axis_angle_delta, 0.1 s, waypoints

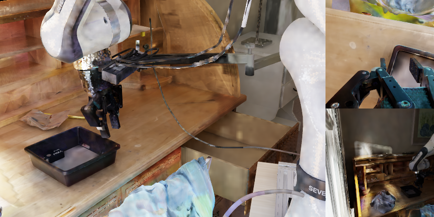R 481 -149 271, -16 -8 -98, 16 98 -11, 43. Camera 108 661 715, 26 -88 -40, -96 -28 0

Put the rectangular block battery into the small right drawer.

position: 5.1 0.5 1.0; rotation: 0.12 -0.57 -0.81 7.7; gripper: 4.4
